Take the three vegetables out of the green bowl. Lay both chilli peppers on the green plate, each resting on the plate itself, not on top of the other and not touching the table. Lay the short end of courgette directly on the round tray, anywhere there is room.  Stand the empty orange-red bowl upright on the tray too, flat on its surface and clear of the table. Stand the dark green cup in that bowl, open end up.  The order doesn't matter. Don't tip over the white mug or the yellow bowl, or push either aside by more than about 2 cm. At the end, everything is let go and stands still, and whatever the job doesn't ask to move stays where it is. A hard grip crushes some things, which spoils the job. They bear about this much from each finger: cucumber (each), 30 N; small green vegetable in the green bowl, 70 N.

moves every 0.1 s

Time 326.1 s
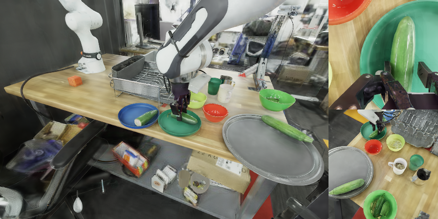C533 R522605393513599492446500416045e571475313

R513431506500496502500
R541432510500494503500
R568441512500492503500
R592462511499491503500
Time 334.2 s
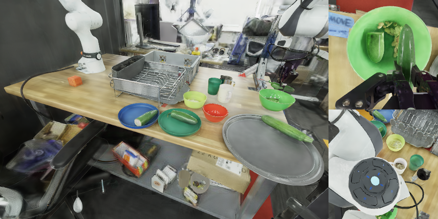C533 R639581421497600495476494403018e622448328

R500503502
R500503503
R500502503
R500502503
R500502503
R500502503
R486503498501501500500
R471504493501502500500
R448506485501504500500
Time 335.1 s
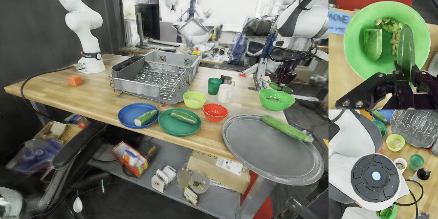C533 R636582420497600494475494403018e620448327

R431506478502505499500
R420505473503506499500
R416503469503506499500
R417500467503506500500
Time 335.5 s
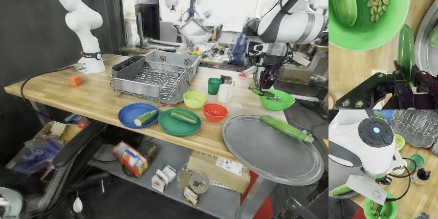C533 R611586413498600494471493405018e612447324

R420498467504507500500
R422498468504507500500
R423498468504507500500
R423499468503507500500
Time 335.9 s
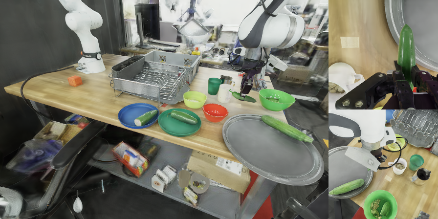C533 R585587404499600495466495406018e604446318

R423500469503507499500
R423500471503507499500
R423501472504507499500
R422503475504507500500
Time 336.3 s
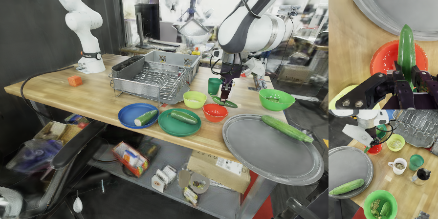C533 R561588393500600496460496408018e596446312

R421505478504507500500
R420508481503507499500
R419510483503507499500
R418514483502507499500
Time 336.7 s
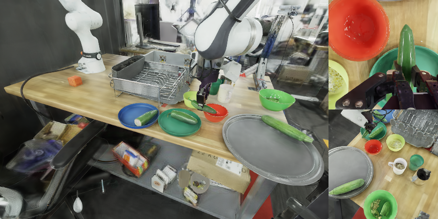C533 R536588384499600498455498411018e587449308

R418518482502507499500
R432530486501507498500
R444540490501507498500
R467545498500506498500
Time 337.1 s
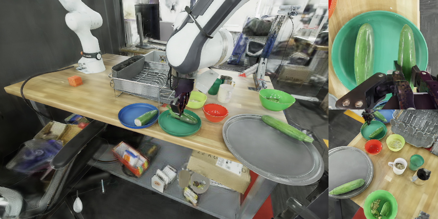C533 R516595377500600499450499413018e578457306

R484546504500504498500
R493538509500503499500
R495530510
R494518509
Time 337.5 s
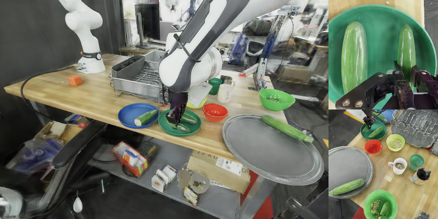C533 R515606377504600499449501414018e573465308

R493509507501502503500
R492504505501502503500
R493502504501502503500
R493502503501502503500
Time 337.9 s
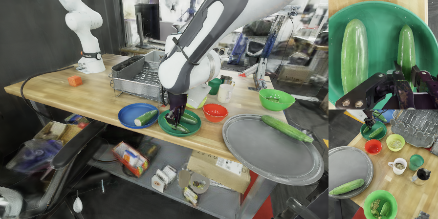C533 R514607378503600499449501414018e572467308

R494502503501502503500
R495503502500501502517
R497503502500501502517
R499503502500501501515
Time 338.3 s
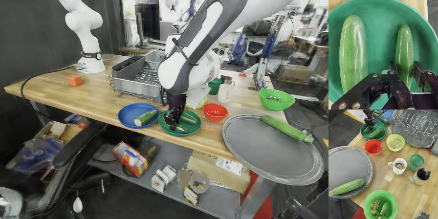C533 R513607378501600500447501415032e572467309

R499502501500500501505
hold
hold
hold
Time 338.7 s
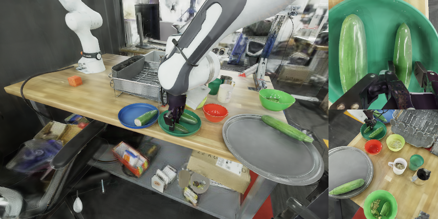C533 R513608378501600500447500415035e572467309

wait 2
R501485500
R501470500
R509448502501497499500
R519429504502494498500
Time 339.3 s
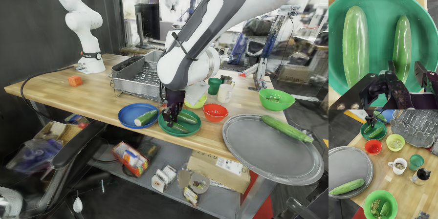C533 R511602381499600502448501415035e574465308

R547429508502492496500
R573438510502491495500
R594458512501491494500
R605476514501492495500
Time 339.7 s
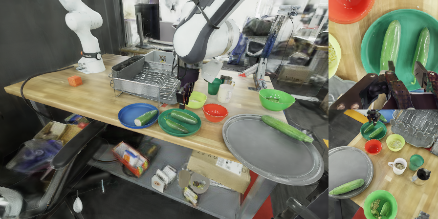C533 R526586389500600505454505411035e582453307

R606487515502492496513
R604491517503491497513
R600492516503491497511
R597490516503491497500
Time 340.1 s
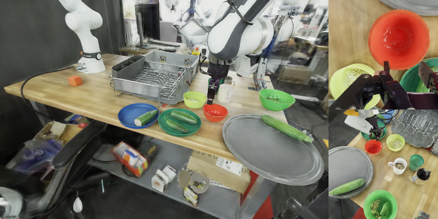C533 R555586398503600508460509409048e593447311

R594489516503491498500
R593488517503491498500
R592489518503490498500
R592489518503490498500
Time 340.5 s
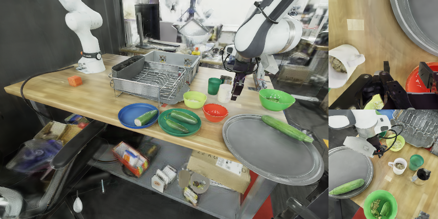C533 R583585408504599512467513406048e602444315

R591489519504490498500
R589490519504491499500
R586490519503491499500
R584491519503491499500
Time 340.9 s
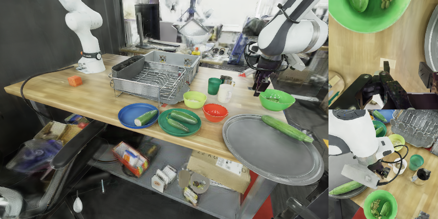C533 R612585417506599516475517405048e613443320

R581491520503491500500
R577491522503491500500
R564492521503493501500
R551493519503494500500
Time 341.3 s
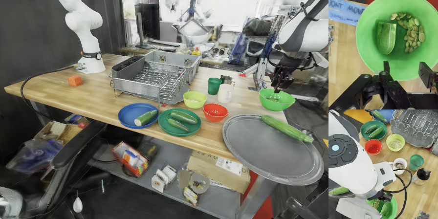C533 R637583423505598519482520404048e623444324

R528496513502495500500
R509499507501497500500
R497502503
R493502501
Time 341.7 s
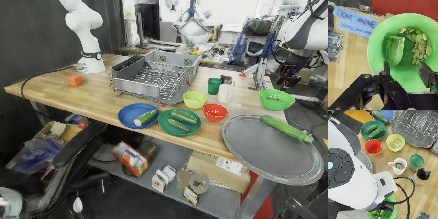C533 R642582425505598520484521404048e627444325

R495502501
R498501501
hold
hold
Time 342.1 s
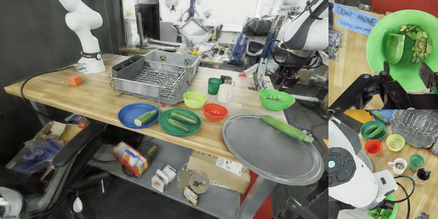C533 R642582425504598521484521403048e627444325

hold
hold
R500514504500501500500
R500528507500503500500
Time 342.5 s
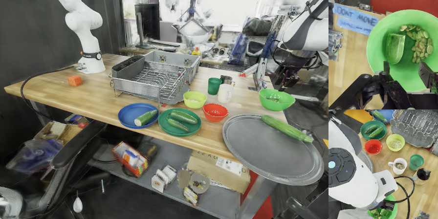C533 R641583426504598521484521404048e627445326

R501542511500504500500
R502551513500505500500
R503549513500504500500
R504542513500503500500
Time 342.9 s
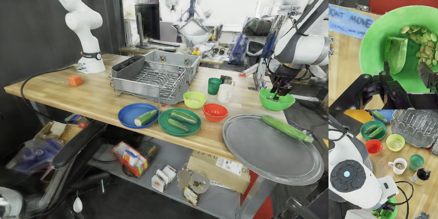C533 R641596428505598520482521404048e626453333

R503532512
R502524511
R501519510
R501517508
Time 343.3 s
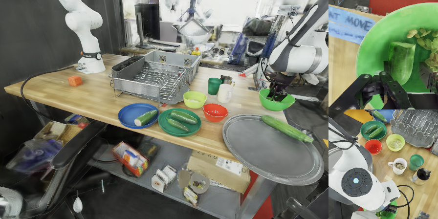C533 R642604430506598520481521404048e626459338

R501513504
R501508503
R500504502
hold
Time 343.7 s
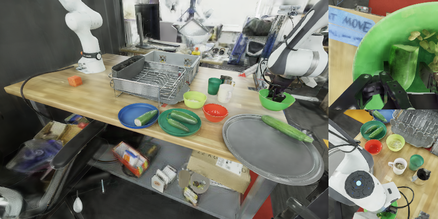C533 R642607431506598520481521404048e626462340

hold
hold
R500500501500502501460
R500500500500502501460
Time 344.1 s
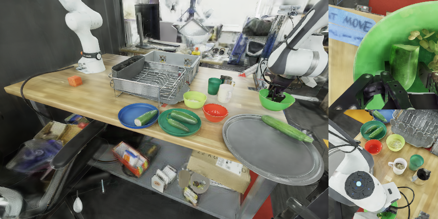C533 R642606431505598521480521404041e627462340

R500500500500501500460
R500501499499501500464
R500501499499501500464
R500501499499500500464
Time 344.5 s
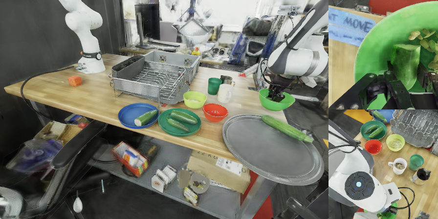C533 R642606432505598521479521405037e627462340

hold
hold
hold
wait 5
R500488499
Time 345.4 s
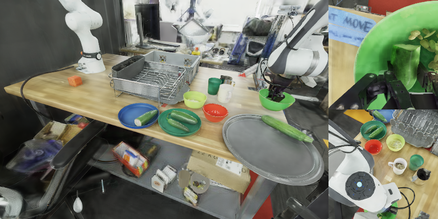C533 R642606432505598520480521404037e627461340

R500475499
R500453499
R501432499
R500424498
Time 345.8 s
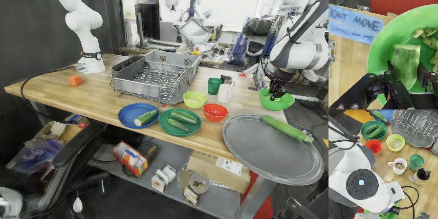C533 R643598434506598520480520404037e627458337

R499424494
R498446488
R498467485
R499484484
